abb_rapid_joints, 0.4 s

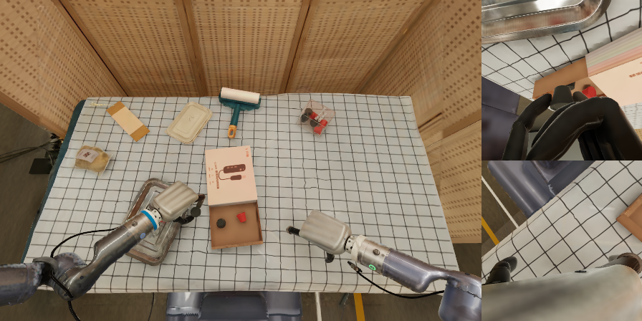R joints 41 -57 -1 -99 -116 37 10, 279 -212 101, -34 12 -93, 61 78 -12, 106, tips -3 66 143, -4 161 140, -23 81 103, -33 82 79, -50 83 72. L joints -56 -76 3 -98 61 48 20, 360 117 88, -30 -53 -79, 87 -49 0, 26, tips 15 94 116, 38 117 140, 35 78 87, 45 82 70, 57 85 57. Camera 265 -19 748, 37 1 -93, 2 -100 0
T_ROB_R: MoveAbsJ [40.9,-56.7,-0.9,-98.9,-115.9,36.5,10.5], vmax, fine, tool0;
T_ROB_R: g_MoveTo 105.9;
T_ROB_R: Set_thumb [-3.5,66.4,142.9];
T_ROB_R: Set_index [-3.6,160.5,140.2];
T_ROB_R: Set_middle [-23.1,80.7,103.2];
T_ROB_R: Set_ring [-33.2,82.4,79.1];
T_ROB_R: Set_little [-50.0,83.1,71.7];
T_ROB_L: MoveAbsJ [-55.7,-76.4,3.5,-98.3,61.5,47.9,20.2], vmax, fine, tool0;
T_ROB_L: g_MoveTo 26.2;
T_ROB_L: Set_thumb [14.9,93.7,115.7];
T_ROB_L: Set_index [37.5,117.2,140.1];
T_ROB_L: Set_middle [35.1,78.2,87.2];
T_ROB_L: Set_ring [44.5,82.2,70.4];
T_ROB_L: Set_little [56.8,84.6,57.0];

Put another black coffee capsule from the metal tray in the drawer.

T_ROB_R: g_MoveTo 106.0;
T_ROB_R: Set_thumb [-3.4,66.4,142.9];
T_ROB_R: Set_index [-3.6,160.6,140.2];
T_ROB_L: MoveAbsJ [-61.0,-80.0,2.7,-98.6,60.7,45.6,22.9], vmax, fine, tool0;
T_ROB_L: g_MoveTo 10.6;
T_ROB_L: Set_thumb [14.9,93.6,115.7];
T_ROB_L: Set_index [37.5,117.5,140.2];
